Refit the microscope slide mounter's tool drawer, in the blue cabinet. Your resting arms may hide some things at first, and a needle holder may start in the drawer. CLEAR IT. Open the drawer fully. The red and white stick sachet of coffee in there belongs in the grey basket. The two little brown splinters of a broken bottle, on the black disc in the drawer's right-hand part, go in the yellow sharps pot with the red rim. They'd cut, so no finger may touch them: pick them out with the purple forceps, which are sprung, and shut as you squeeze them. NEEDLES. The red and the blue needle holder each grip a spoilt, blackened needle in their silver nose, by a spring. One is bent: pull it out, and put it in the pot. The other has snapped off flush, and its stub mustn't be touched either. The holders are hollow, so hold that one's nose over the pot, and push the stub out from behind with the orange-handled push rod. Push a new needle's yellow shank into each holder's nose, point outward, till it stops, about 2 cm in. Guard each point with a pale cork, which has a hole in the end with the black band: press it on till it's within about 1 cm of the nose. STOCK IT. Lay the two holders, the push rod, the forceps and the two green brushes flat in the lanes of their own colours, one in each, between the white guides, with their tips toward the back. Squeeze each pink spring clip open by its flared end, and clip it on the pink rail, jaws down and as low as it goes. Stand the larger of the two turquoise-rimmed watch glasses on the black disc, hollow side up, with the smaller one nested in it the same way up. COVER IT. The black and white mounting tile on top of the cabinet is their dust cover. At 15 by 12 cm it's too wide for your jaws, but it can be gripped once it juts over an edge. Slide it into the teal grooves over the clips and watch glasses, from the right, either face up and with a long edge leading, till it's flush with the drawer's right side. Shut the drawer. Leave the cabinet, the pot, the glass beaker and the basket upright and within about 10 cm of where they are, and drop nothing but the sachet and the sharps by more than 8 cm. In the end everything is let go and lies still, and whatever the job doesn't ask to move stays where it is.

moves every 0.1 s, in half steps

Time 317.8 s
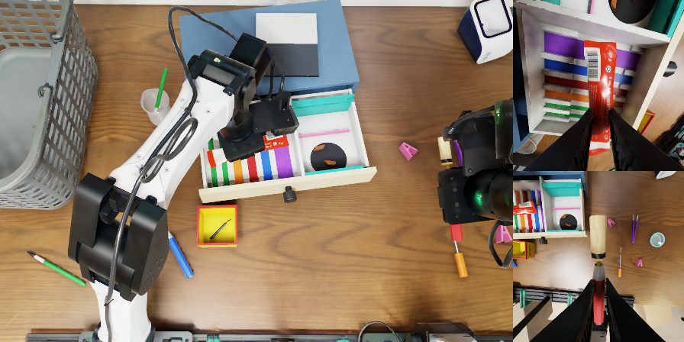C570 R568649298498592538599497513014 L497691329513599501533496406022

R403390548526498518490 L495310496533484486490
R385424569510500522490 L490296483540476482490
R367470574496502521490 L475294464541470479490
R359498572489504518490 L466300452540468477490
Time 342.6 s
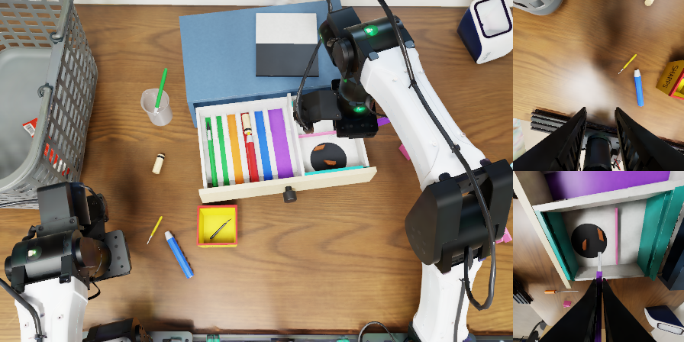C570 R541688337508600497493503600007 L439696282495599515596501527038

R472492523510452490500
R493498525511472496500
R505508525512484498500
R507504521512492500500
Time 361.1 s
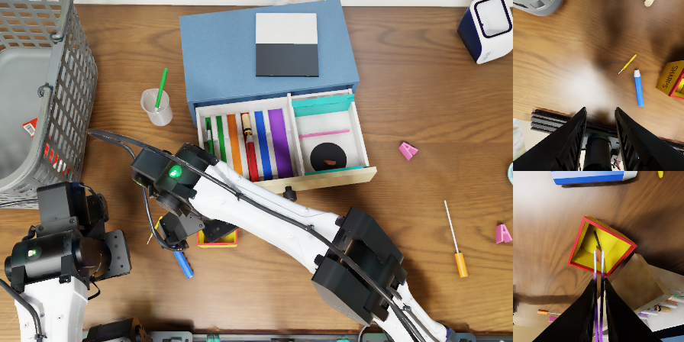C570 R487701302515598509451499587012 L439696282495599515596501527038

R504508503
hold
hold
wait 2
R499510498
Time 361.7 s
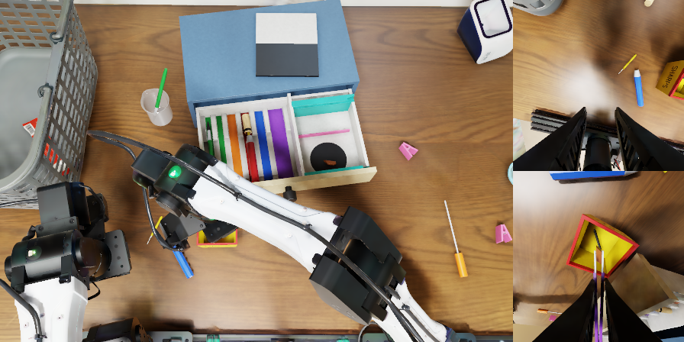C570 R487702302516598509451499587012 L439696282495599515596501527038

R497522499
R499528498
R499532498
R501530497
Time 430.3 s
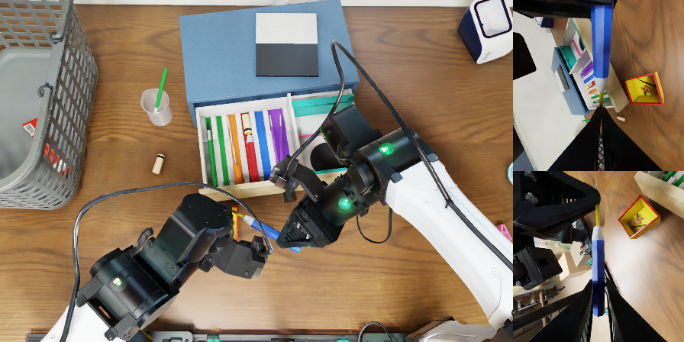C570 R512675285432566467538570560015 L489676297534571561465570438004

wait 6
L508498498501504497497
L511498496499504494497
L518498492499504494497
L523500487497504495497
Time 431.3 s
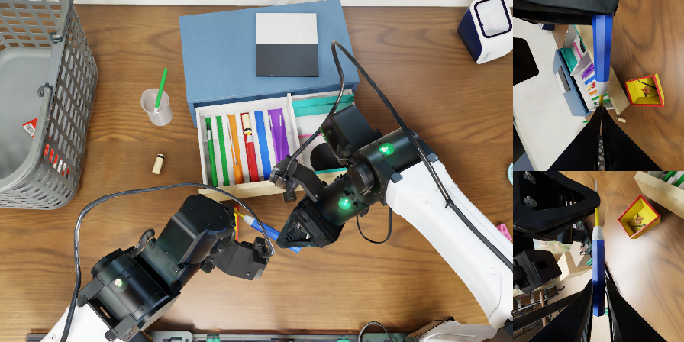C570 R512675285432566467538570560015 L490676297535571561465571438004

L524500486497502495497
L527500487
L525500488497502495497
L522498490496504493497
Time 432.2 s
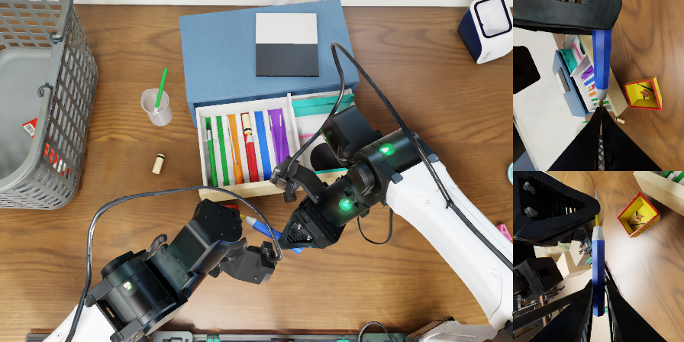C570 R512675285433566466539570560015 L492677296534571562466571438004

R497498502 L515496494497506495497
L513496495497504495497
L508496498
L504496500
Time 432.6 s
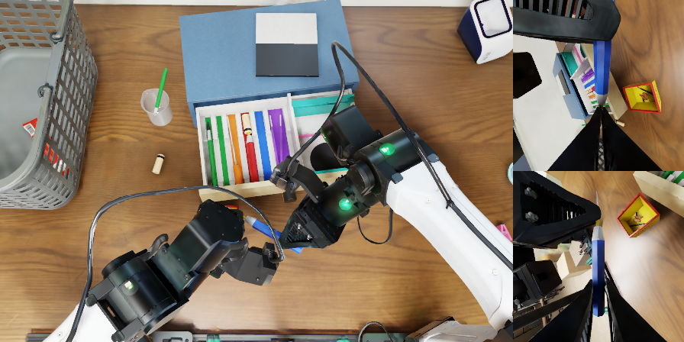C570 R512675285433566467539570560015 L493677295536571561466571438004

L503496498
L503496498
L503496498
L503496498
L503496498
L503496498
L503498498
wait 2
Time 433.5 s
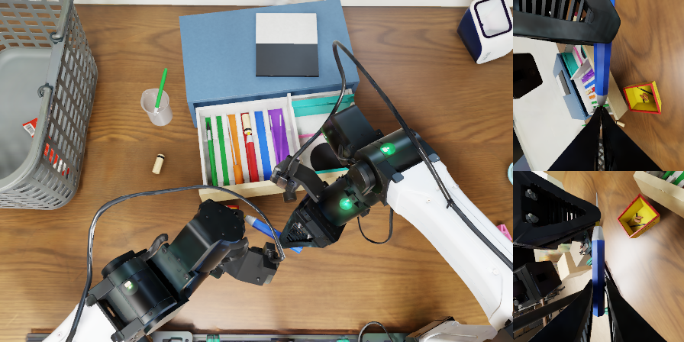C570 R512675285432566467539570560015 L494676295536571560467571437004

hold
L500498500
L498500501
L498500501500502500515
L498500501500502500515
L497500502501500502510
R508506498 L483506510505494509500
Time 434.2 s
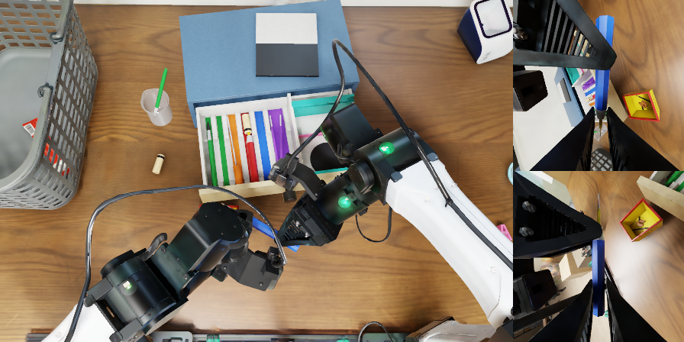C570 R511674285430563466536572560015 L497675293544571556467570437017

R508506498502500495490 L475508516509490511500
R508506498502500495490 L473508517509488511500
R508506498502500495490 L475508516509488511500
R506506499 L476508514506490510500
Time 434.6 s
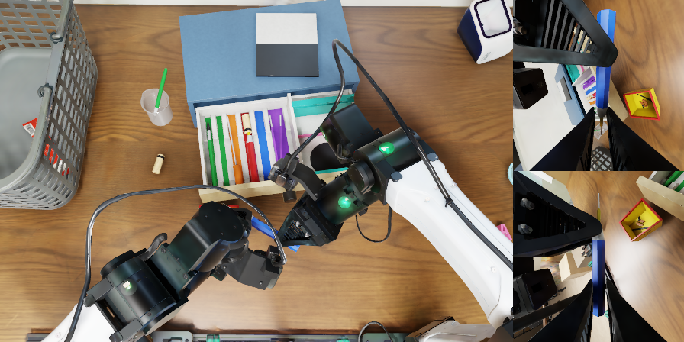C570 R511675286431564467537571560015 L496675294542570558467571438017

R506506499 L481508511505492509500
R504504500 L487508505503496505500
R503502498 L489510501
L493510499
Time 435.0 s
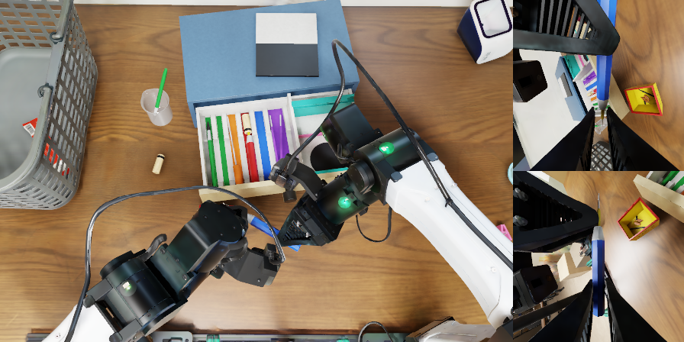C570 R511675286432565467538570561015 L494676295539570560466571438017

L497508499
hold
hold
hold
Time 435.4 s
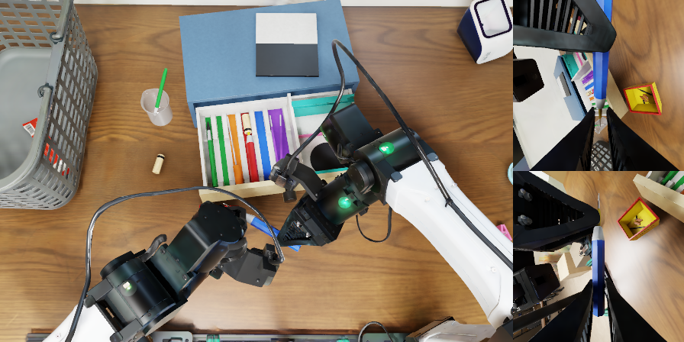C570 R511675286432565467538570560015 L494676295538570560466571438017

hold
hold
hold
hold
hold
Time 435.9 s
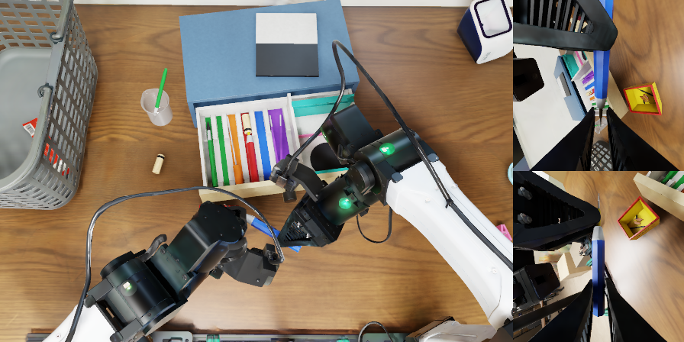C570 R512675285432565467538570560015 L494676295538570560466571438017

hold
hold
L478476489495490498522
L457454476488480495522
L439458514477450483510
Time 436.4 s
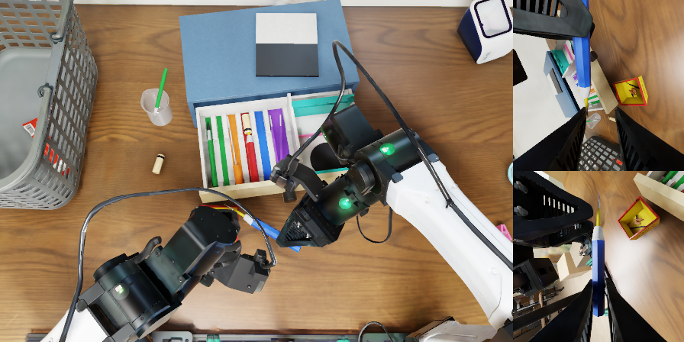C570 R512675285432565467538570561015 L488676292532576557468565432038

L438464562471422468500
R532504516518500492490 L429500579461406462500
R564510533538502486490 L430526576454404459500
R605516549559502474490 L434536574457402453500
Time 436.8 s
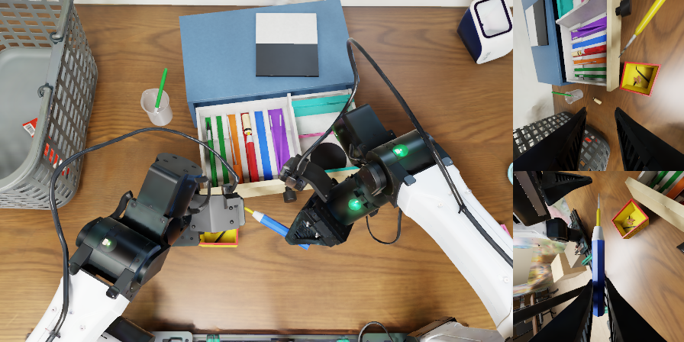C570 R517675287433570475541563567015 L474679305513584553516551415038

R632522555569500464490 L437536579461400451500
R625524547563498460490 L442552585465398451500
R610526537551496460490 L447564589470396450500
R570522523530496472490 L442580581471394452500
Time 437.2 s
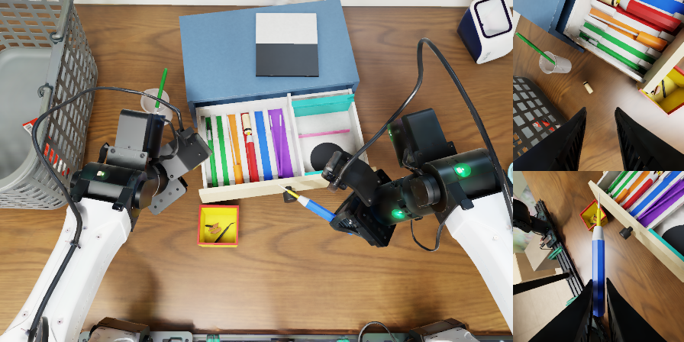C570 R534676293445584500549533581015 L461692319504592539568526431038

R541518516514496481490 L436586575472392454500
R519512510505498488490 L444574559478406462500
R514510508502500492490 L454560549484422468500
R511508508 L480526534494450478500
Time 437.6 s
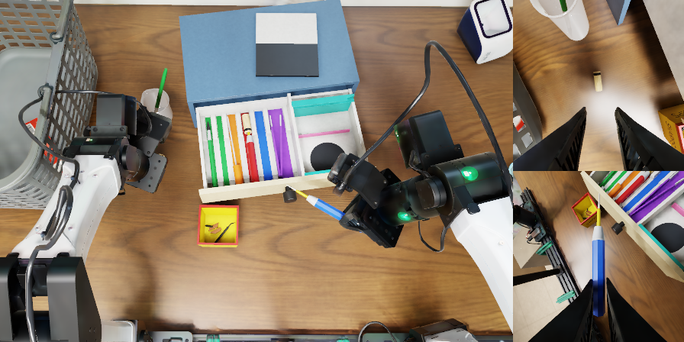C570 R537677294449586503549526583015 L450707326503596527595506468038

R508506507 L497502527498472485500
R506506506 L508486523504486491500
R503504505 L507486524503492494500
R502504503 L506488519504496495500
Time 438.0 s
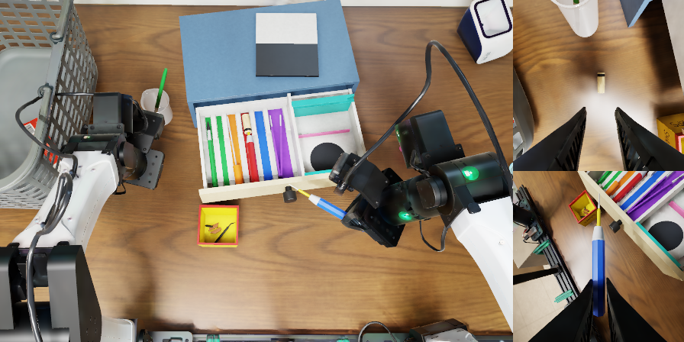C570 R538677294451587503550525583015 L449708327504596527597503476038

L505488520504496495500
L505492513
L503494510
L502498503
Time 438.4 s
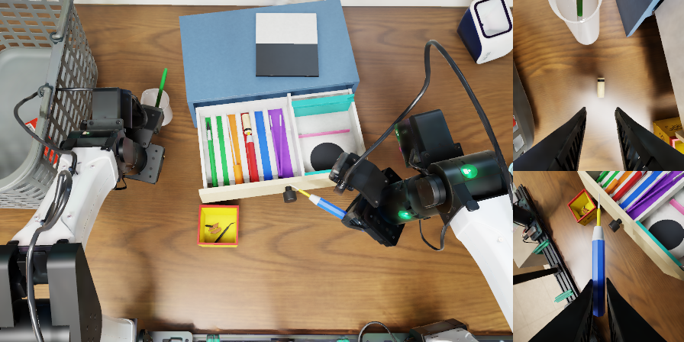C570 R538678294451587503550525583015 L450706329506596529597501477038

hold
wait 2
L501530506
L504558511
L505580504
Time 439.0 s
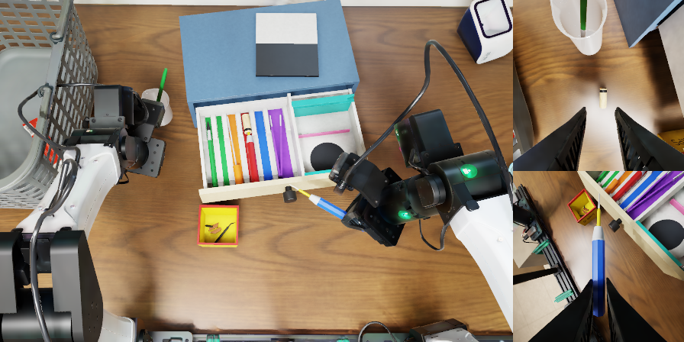C570 R538678294451587503550525583015 L450710334506594533597502478038

L506590485489498501500
L503574477488498500500
L505556476489498501500
L503546477492500502500
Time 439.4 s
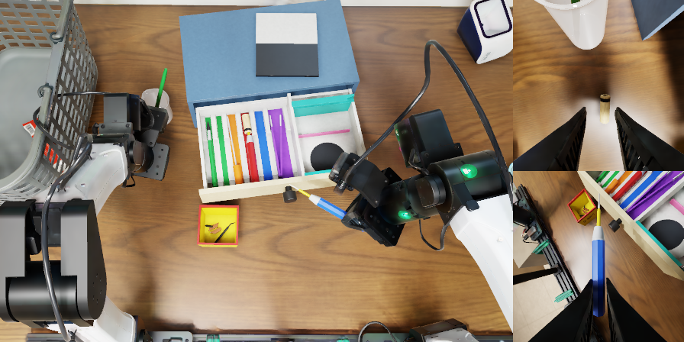C570 R538678294451587503550525583015 L450719335506595532598501479038

L504544479492500502500
L504538475492500502500
L503528473492500502500
L501520474492502502500
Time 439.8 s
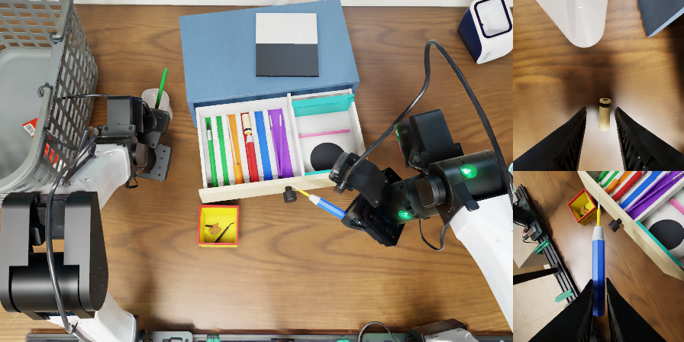C570 R538678294451587503550525583015 L450721335506595531598501480038

L501520474492502502500
L502518476492502502500
L502520476492502502500
L502516478495502503500
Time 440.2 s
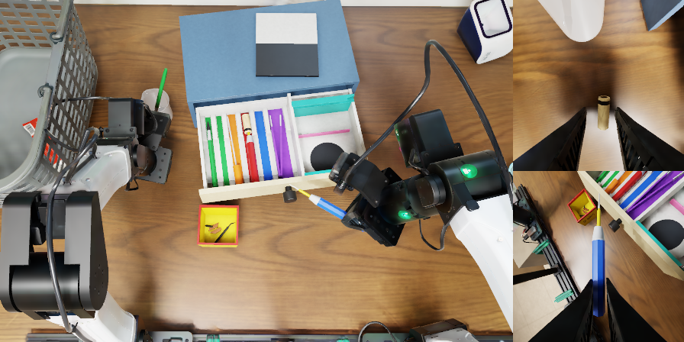C570 R538678294451587503550525583015 L451723334506595530598500479038

L500512484
L500506491498500501461
L500506491498500501461
L495506491497500504487
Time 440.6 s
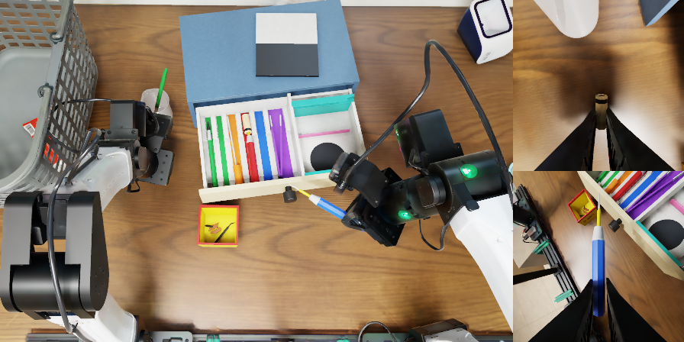C570 R538678294451587503550525583015 L451723333507595530598500478013

L495506491497500504487
L496506493497500502487
L496506493
L496504493
L496504493
L496504493
L496504493
L495504496
L495504496
L495504496
L498504497
L498504497
L498504497
L496504497
L496504497
L498504497
L498504497
L498504497
L502468495501504502490
L505430493504508503490
L523384487520526503490
L545342502542544502490
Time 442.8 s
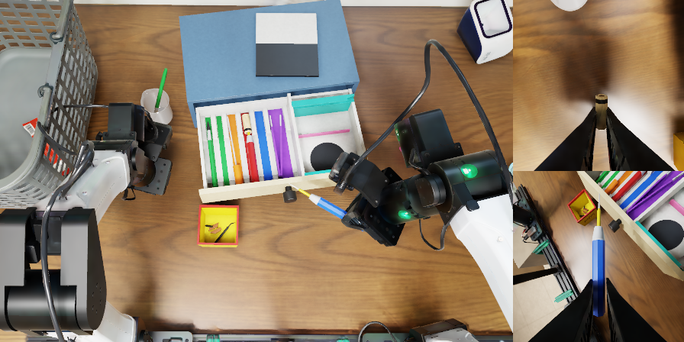C570 R538678294451587503550525583015 L451717326504597524596502473013

L568322494560566501490
L578330472563580501490
L584358453564590508490
L588374448568596510490
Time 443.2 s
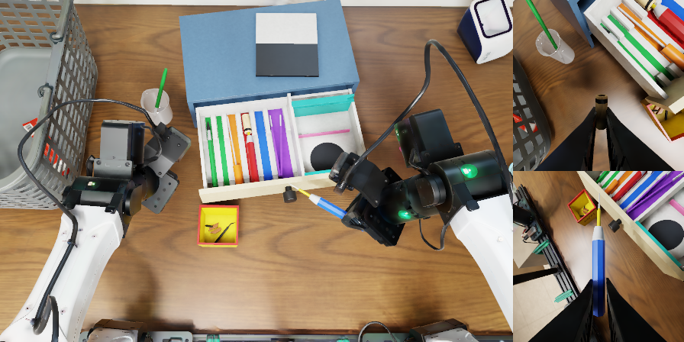C570 R538678294451587503550525583015 L460695318512587548580520443013

L595396461571596513490
L599406476575596515490
L607424490576594517490
L611434497575592520490
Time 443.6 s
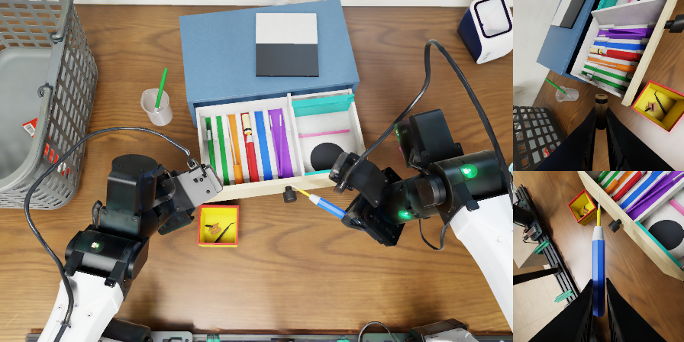C570 R538678294451587503550525583015 L473686314530568567544552427013

L617446503578590520490
L619452507579588522490
L623458502582584523490
L626466496580582524490
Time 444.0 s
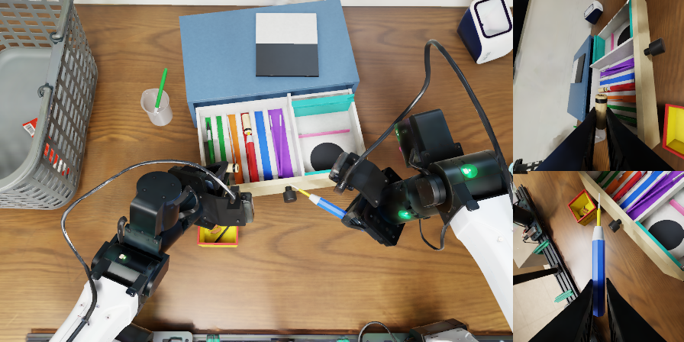C570 R538678294451587503550525583015 L490682317553543574508584446013

L611470481572570522490
L594470470564560517490
L563466474544542510490
L539468480525528504490
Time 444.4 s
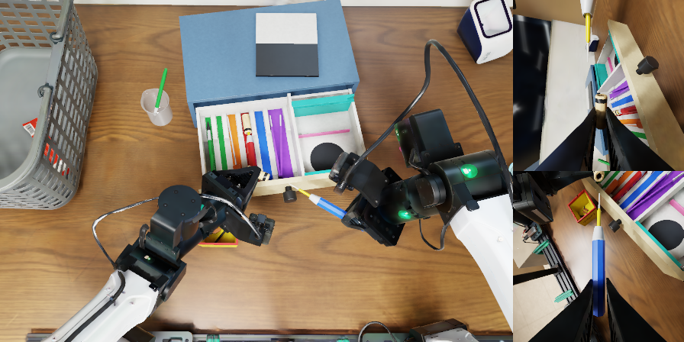C570 R538678294451587503550525583015 L501684315566531569487594470013

L525462488517518497490
L523458492514516492490
L523458492510514490490
L523458492510514490490
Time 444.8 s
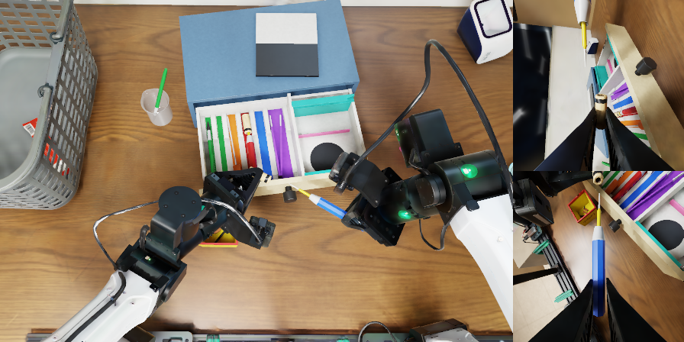C570 R538678294451587503550525583015 L502683314568530567485595473013

L519464494509512491490
L514466497507508492490
L509472500506504494490
L506476503504502495490
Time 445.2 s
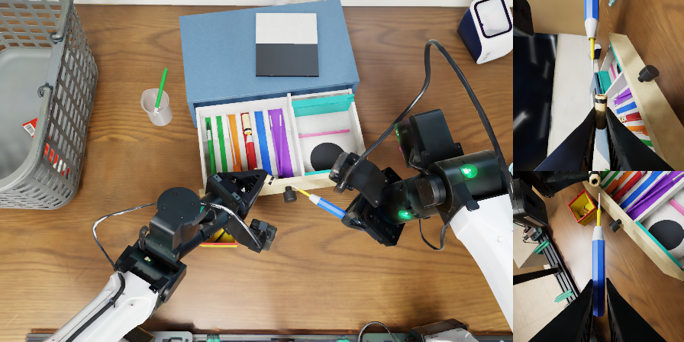C570 R538678294451587503550525583015 L504681313571527565486596475013

L504480507
L501486506
L500492504
hold
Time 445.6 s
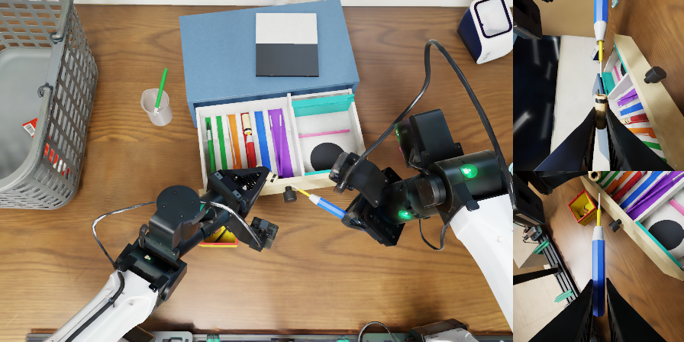C570 R538678294451587503550525583015 L505679313572525565487596477013

hold
hold
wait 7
L503502501
L508502498
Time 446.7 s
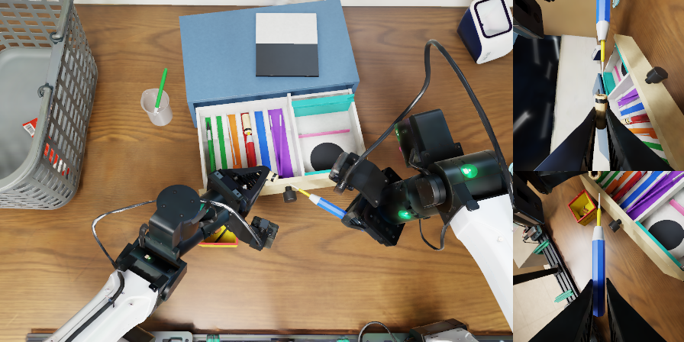C570 R538678294451587503550525583015 L505679313572525565488596477013

L514504497
L517504497
L516506500
L514508501
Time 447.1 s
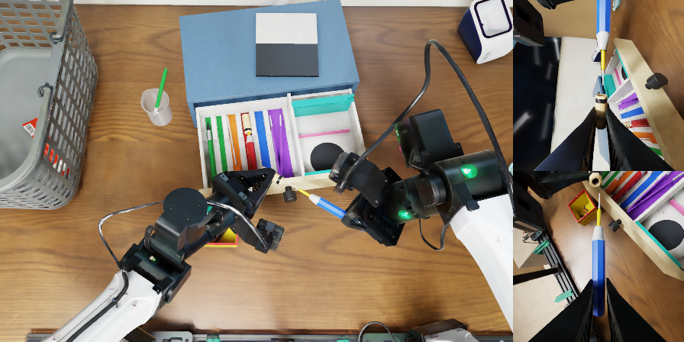C570 R538678294451587503550525583015 L507679313573525564488596477013

L510508501
L506506503
L504504503
L504504503
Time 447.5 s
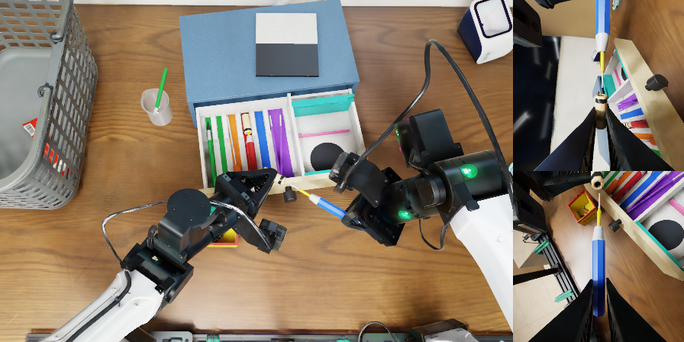C570 R538678294451587503550525583015 L508679313572525565488596476013

L505504502
L505504502
L503504501
hold
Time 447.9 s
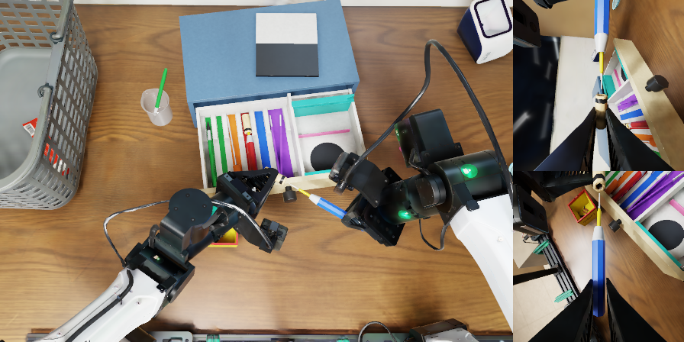C570 R538678294451587503550525583015 L508679313572525565488596476013

hold
hold
L503502498
L507502496
L510500494
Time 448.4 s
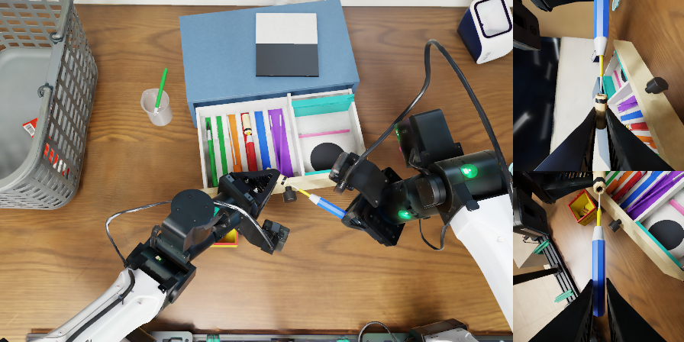C570 R538678294451587503550525583015 L509679312572525564487596477013

L509500495
L509500495
L507500496
L506498499
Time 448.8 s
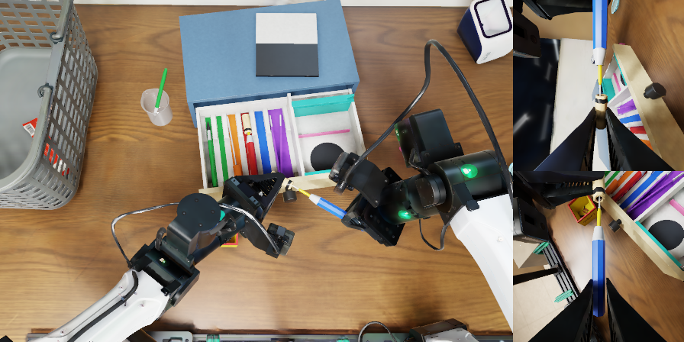C570 R538678294451587503550525583015 L511680311573525564487596477013

L501498502
hold
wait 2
L505500497500502500490
L510502494499504498490
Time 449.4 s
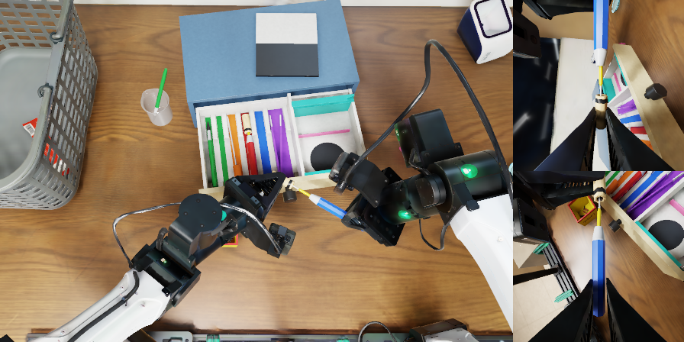C570 R538678294451587503550525583015 L511679311572525564487596477013

L519502489
L523502487
L524500486
L523500487
